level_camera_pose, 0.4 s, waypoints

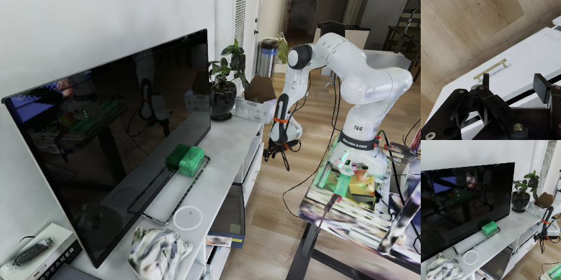R 375 925 1165, -9 99 4, -82 -5 -57, 61. Camera 1301, 0 56 83, 100 0 0
R594731541491599504418495443061

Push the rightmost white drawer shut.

done
